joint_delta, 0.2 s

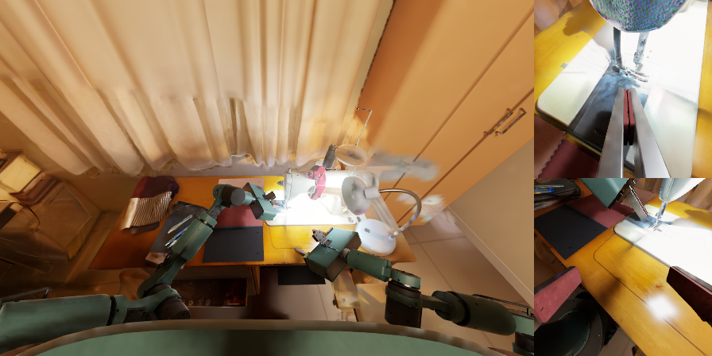R joints 123 -62 14 122 1 -61 -135, 424 -133 84, 56 53 -64, 68 -73 -1, 86. L joints -112 -121 116 -73 -7 64 36, 604 -35 32, 31 -65 -70, -90 -43 1, 0. Base. Camera 161 -2 670, 69 1 -73, 1 -100 0

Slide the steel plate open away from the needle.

R500500500500500500500501 L487503491522488485508500
